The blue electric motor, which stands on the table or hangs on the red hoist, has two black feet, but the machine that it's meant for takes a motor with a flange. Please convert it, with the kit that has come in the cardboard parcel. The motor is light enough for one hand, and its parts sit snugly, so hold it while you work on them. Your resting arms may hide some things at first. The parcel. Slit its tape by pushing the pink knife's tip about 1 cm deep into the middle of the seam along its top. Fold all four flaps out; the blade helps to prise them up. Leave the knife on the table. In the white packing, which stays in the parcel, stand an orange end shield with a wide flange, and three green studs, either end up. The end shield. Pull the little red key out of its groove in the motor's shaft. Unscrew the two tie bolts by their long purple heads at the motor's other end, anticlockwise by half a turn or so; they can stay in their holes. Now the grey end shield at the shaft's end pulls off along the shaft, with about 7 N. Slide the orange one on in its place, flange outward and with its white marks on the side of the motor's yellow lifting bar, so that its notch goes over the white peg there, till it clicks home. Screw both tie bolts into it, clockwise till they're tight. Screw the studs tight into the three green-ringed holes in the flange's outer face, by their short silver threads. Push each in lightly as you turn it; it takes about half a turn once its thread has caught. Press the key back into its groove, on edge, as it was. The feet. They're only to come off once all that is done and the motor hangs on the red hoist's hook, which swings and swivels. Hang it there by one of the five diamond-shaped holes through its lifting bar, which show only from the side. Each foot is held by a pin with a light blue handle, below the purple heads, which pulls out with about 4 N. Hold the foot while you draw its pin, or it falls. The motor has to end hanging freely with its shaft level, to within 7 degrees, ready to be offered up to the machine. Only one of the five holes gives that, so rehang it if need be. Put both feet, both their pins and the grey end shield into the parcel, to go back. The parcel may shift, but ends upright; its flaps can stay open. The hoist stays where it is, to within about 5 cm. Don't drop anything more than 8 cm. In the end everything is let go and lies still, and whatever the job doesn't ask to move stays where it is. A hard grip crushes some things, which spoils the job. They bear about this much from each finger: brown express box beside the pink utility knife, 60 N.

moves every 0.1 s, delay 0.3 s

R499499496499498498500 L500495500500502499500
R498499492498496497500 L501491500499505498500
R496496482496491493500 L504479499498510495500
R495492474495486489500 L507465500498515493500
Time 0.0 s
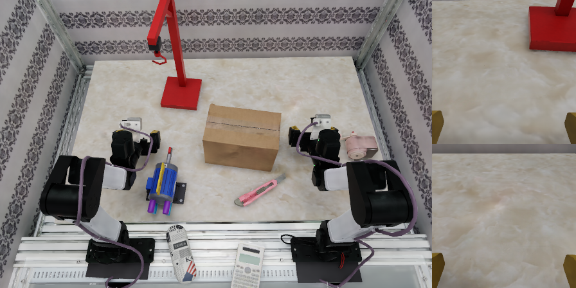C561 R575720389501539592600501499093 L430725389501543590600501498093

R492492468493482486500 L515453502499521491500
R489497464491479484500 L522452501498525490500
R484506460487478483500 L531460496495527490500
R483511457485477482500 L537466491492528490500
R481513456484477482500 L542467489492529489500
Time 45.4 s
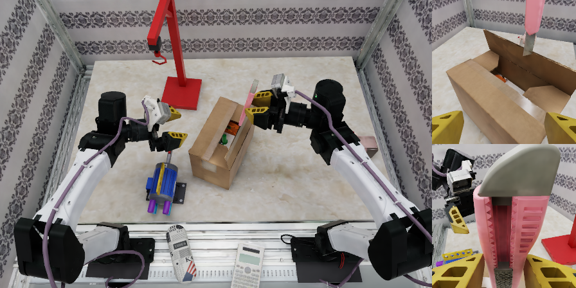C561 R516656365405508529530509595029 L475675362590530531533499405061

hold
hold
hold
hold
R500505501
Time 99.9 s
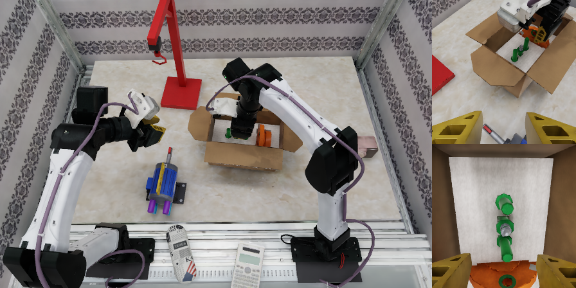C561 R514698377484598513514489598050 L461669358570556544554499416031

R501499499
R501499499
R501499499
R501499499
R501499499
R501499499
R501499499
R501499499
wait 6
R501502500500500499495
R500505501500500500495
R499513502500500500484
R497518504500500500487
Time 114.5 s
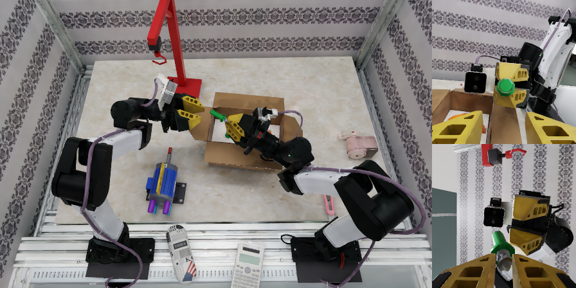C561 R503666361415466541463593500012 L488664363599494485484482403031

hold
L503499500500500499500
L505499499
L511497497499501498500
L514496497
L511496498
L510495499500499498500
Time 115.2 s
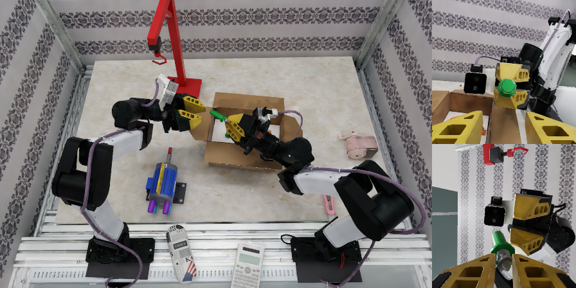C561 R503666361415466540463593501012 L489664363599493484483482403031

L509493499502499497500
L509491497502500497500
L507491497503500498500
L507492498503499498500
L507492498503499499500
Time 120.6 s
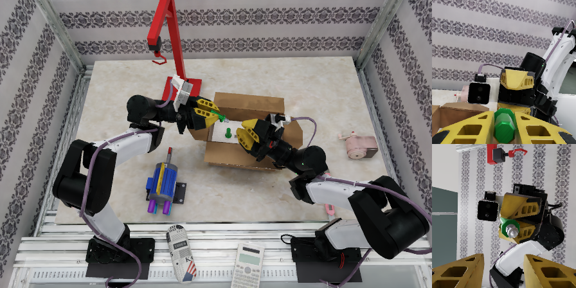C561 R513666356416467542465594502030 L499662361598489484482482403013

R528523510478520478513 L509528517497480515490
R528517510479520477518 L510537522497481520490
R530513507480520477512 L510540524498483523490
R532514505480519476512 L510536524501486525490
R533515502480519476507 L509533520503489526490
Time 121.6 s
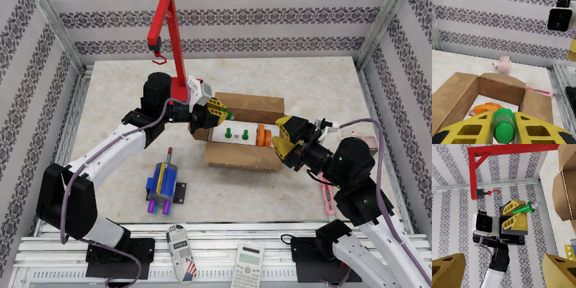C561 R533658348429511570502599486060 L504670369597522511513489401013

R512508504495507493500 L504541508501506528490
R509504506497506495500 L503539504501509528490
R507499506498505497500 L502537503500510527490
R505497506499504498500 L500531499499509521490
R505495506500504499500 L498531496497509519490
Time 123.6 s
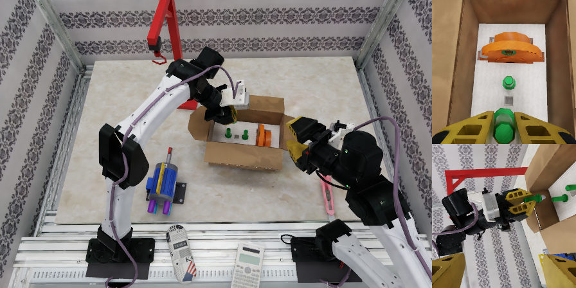C561 R541660347441529575516596475060 L510691378560580498491504400013

L500507496497502502490
L500502497
hold
hold
hold
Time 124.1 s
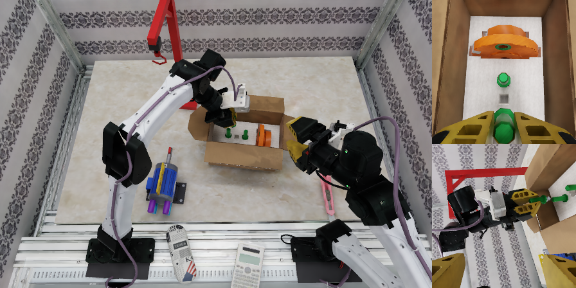C561 R541660347441529575516596475060 L510694377558581494489500401013

hold
L504501500
L507503501
L510509501
L512514501
L509512502
L507515504
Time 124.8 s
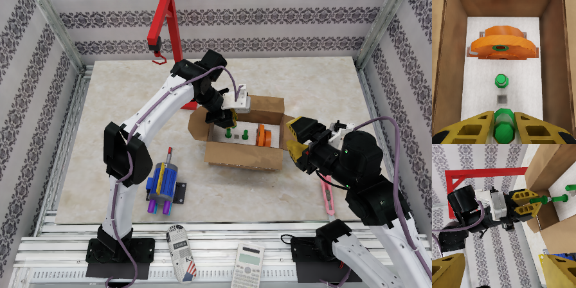C561 R541660347441529575516596475060 L510694376557582493488499401013

L503518505500497500490
L502520505500497501490
L502517505500497500490
L503514506501497500490
L502515505500497500490
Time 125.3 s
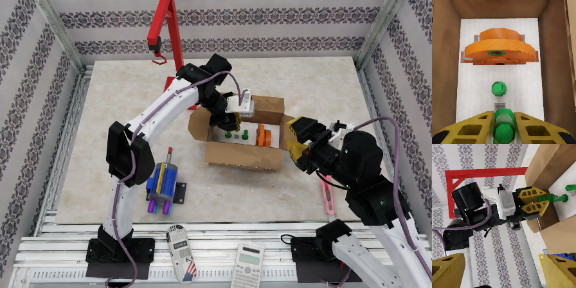C561 R541660347441529575516596475060 L513698376557582491486499401013

L502515505500497500490
L501514504500497500490
L501512504500497500490
L501509504500497500490
L501507503500497500490
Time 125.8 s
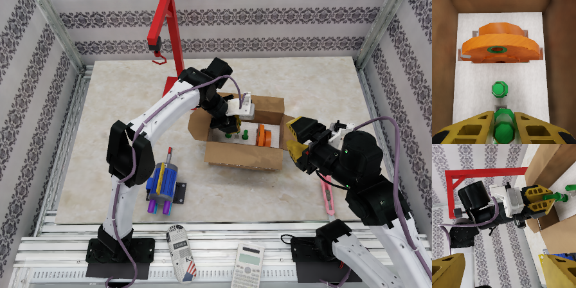C561 R541660347441529575516596475060 L513701376557582491486499401013

L500507503500497500490
L500507503500497500490
L500504502500497500490
L500500503
L501497502
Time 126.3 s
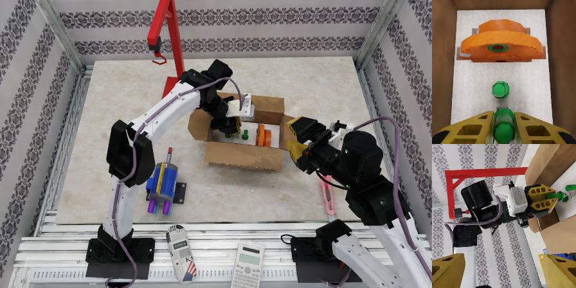C561 R541660347441529575516596475060 L513703376557582492487499401013

L500497500
L499497499
L499497499
L499496499
L500495499
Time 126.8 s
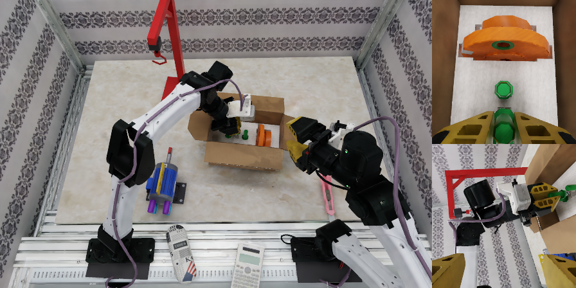C561 R541660347441529575516596475060 L514705377557582493489499401013

L500496499
L500496499
L500496499
L500496499
L500496499
L500496499
L499496500
L499496500
L499497500
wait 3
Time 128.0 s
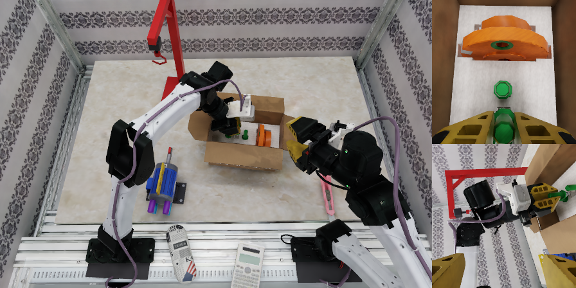C561 R541660347441529575516596475060 L514704377557582493489499401013

hold
L500503500
L500505500
L500508500
L500511500
L500511501
L501510502
L502509503
L502508504
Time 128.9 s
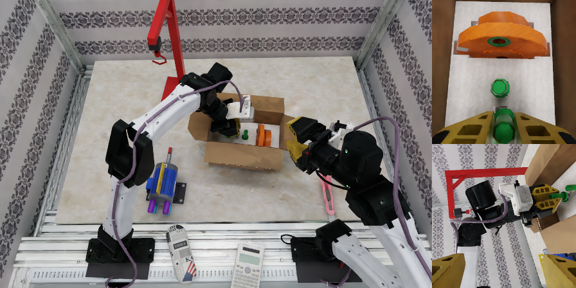C561 R541660347441529575516596475060 L513706376556582492489498401013

L503507504
L502509503
L502508503
L502506502
L501506502
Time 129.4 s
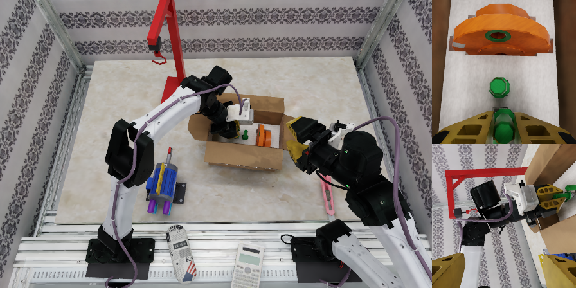C561 R541660347441529575516596475060 L513709376556582492489498401013

L501506502
L501506502
L501505501
L500504501
L500504500
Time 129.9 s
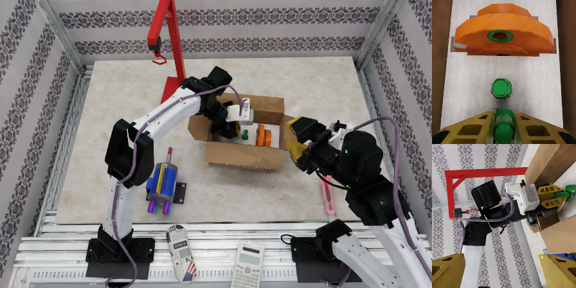C561 R541660347441529575516596475060 L513709377557582493489499401013

L500503500
L500502500
hold
hold
L500501501500500500514
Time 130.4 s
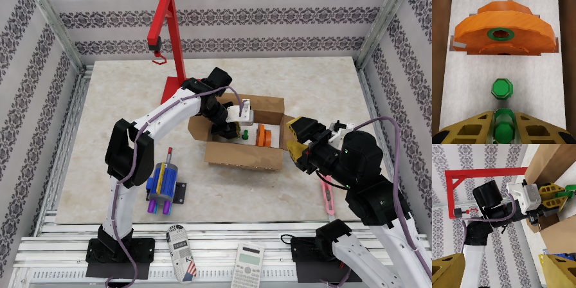C561 R541660347441529575516596475060 L513710377557582493489500401013

L500501501500500500512
L500501500500500500510
hold
hold
hold
L499497500
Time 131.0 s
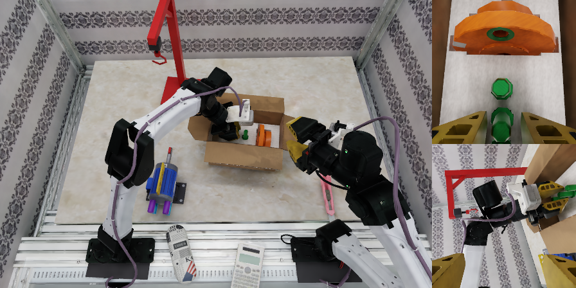C561 R541660347441529575516596475060 L513710377557582493489500401024

L498494500
L495481500
L493469500
L491453499499499500500
L487446497499498501500
L481454494496493503500
L477465489493488505500
L472477484491482508500
L470479482491477508500
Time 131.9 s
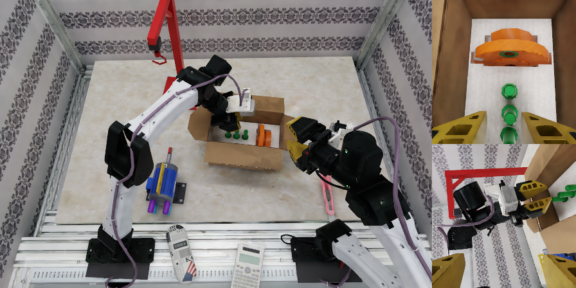C561 R541660347441529575516596475060 L514697379559581497490503401024

L466481480493474508500
L463487477492472508500
L460493477492472508500
L460496478493471508500
L460498479494472507510
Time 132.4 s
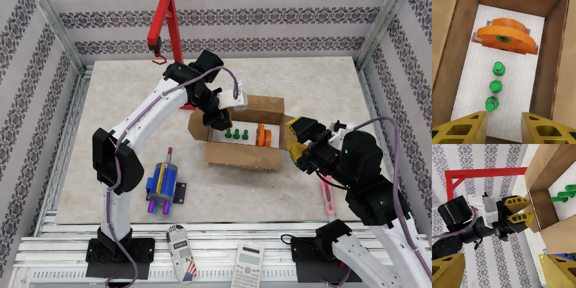C561 R541660347441529575516596475060 L505690373553585501510495401024

L459498480496472507510
L471497488498478504506
L470498489499478504514
L467501487498477505514
L470502489498480505507
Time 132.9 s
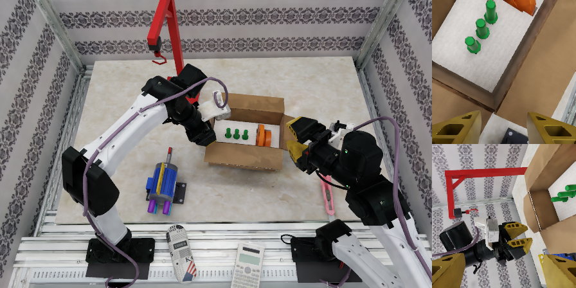C561 R541660347441529575516596475060 L490690361543590507540488409033

L468500487498479505515
L465503484497478505515
L468505484497481505508
L466505482497479506515
L464507480496477507514
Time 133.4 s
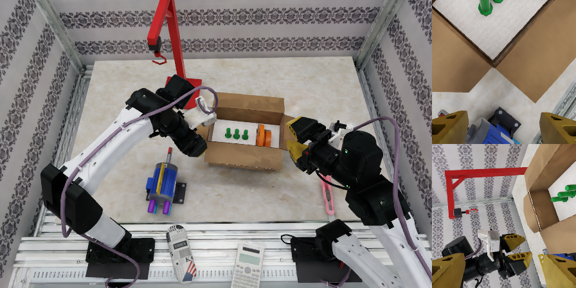C561 R541660347441529575516596475060 L481690355536592513559488420057

L468507483496481506507
L466509481495479507513
L464511480495477508513
L461516476493474509512
L462515477493473509505
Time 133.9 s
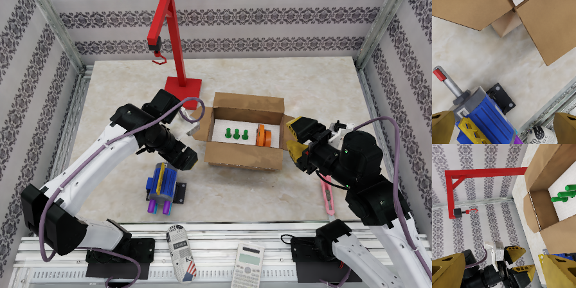C561 R541660347441529575516596475060 L471693348529594517575488435078

L469511483495478508500
L474511486495479508500
L476510488495480508500
L477511488495481508500
L481508490496485507500
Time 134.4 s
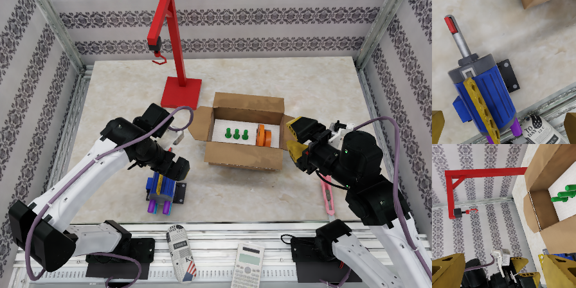C561 R541660347441529575516596475060 L461698341519597517589490456092

L483507491497486507500
L484507492497487506500
L484508491497487507500
L484508491496487507500
L486505493497489506500
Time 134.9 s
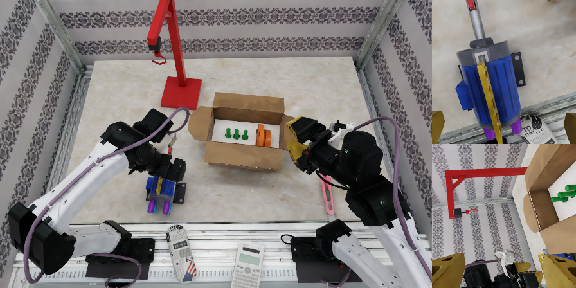C561 R541660347441529575516596475060 L458701339512598516596492472092

L487506493497490506500
L487507492497490507500
L488506492497492507500
L489504494498494506500
L490503494498496506500
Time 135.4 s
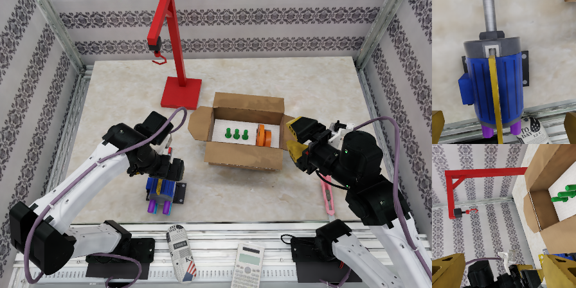C561 R541660347441529575516596475060 L456703339509599515598494484092

L490503494498497506500
L490503494498498506500
L490502494498498505500
L491502495498498505500
L493501496498499503500
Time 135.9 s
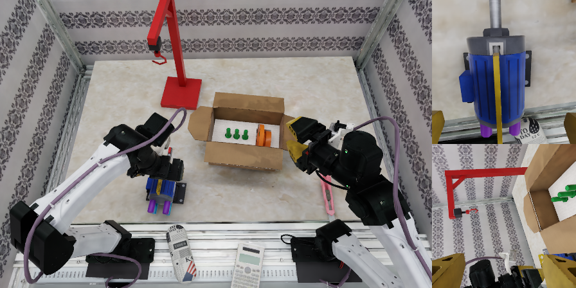C561 R541660347441529575516596475060 L456704338507599515599494488092

L496501497
L498501499
hold
hold
hold
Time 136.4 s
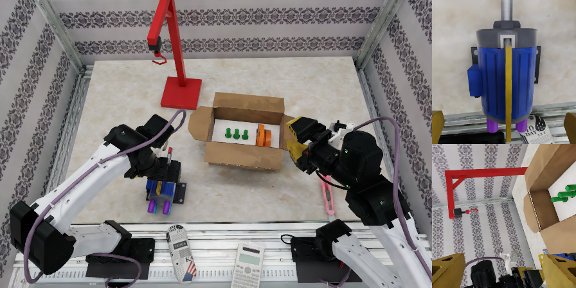C561 R541660347441529575516596475060 L453704337503599513599499490092

L500505500
L499511500
L498520501500499500500
L499525505502499498500
L502525509505499497500
L504523512506499496500
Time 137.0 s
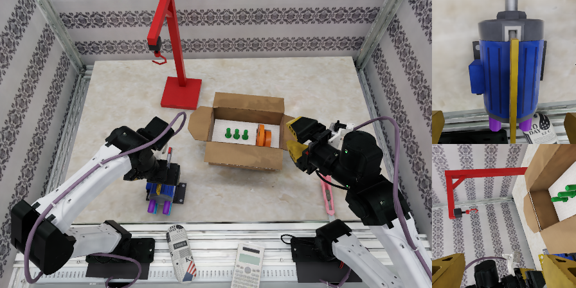C561 R541660347441529575516596475060 L452707335500600509599501490092

L507511514507500495500
L508509515508500495500
L508508514507500495500
L507510512506500496500
L507509511505500497500
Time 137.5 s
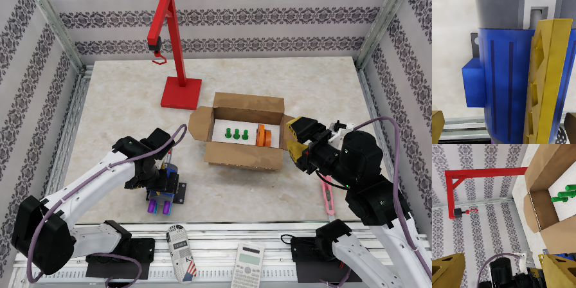C561 R541660347441529575516596475060 L450718333498600507600502491092

L505509510505500498500
L505509508504500498500
L503510508503500499500
L502507507503499499500
L503506507
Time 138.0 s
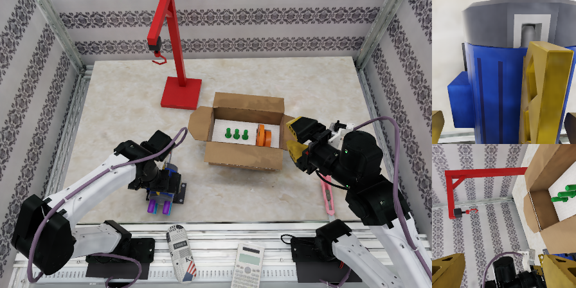C561 R541660347441529575516596475060 L452721335502599510600499491092

L505507507
L504506507
L504504507
L504502507
L503502506
